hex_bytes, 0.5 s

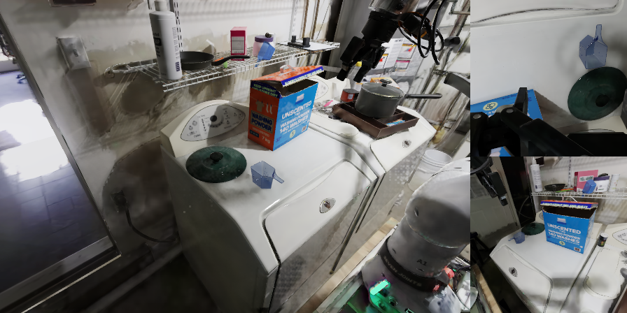R 321 195 646, -27 96 2, -81 -22 -55, 84. Camera 562, 1 58 81, 100 -1 0

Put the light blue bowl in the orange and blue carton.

5526EB7107E765989E000
